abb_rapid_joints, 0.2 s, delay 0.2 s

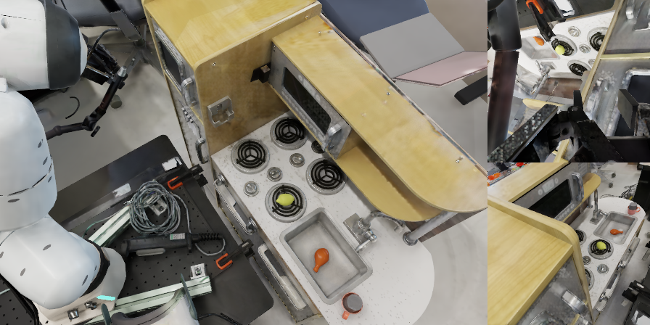R joints 22 24 55 -119 -52 87 121, 278 378 371, 46 -58 -67, 44 81 -40, 41. Camera 231 -318 1149, 23 38 -90, 86 -51 0
MoveAbsJ [22.3,24.3,55.1,-119.2,-52.5,87.3,121.3], vmax, fine, tool0;
g_MoveTo 40.7;

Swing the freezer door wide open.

MoveAbsJ [31.5,32.0,43.6,-118.5,-67.9,79.0,137.6], vmax, fine, tool0;
g_MoveTo 41.4;
